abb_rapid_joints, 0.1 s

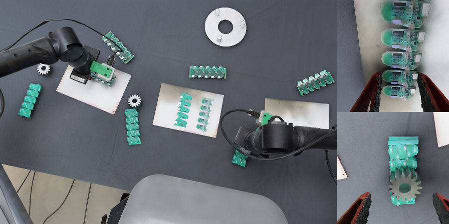R joints 19 140 -43 -24 -93 112, 285 -172 71, 0 0 -100, -25 -97 0, 59. L joints -20 130 -82 17 75 50, 435 342 17, 0 0 -100, -98 19 0, 36. Camera 213 51 919, 15 3 -99, 17 -98 0
T_ROB_R: MoveAbsJ [18.8,140.0,-42.9,-23.9,-93.1,112.0], vmax, fine, tool0;
T_ROB_R: g_MoveTo 59.5;
T_ROB_L: MoveAbsJ [-19.9,130.2,-82.2,17.5,75.0,50.0], vmax, fine, tool0;
T_ROB_L: g_MoveTo 36.1;

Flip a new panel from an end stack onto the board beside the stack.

T_ROB_R: MoveAbsJ [17.8,139.8,-42.5,-24.8,-93.5,111.8], vmax, fine, tool0;
T_ROB_R: g_MoveTo 60.3;
T_ROB_L: MoveAbsJ [-19.8,130.3,-82.5,17.6,74.8,50.3], vmax, fine, tool0;
T_ROB_L: g_MoveTo 24.8;
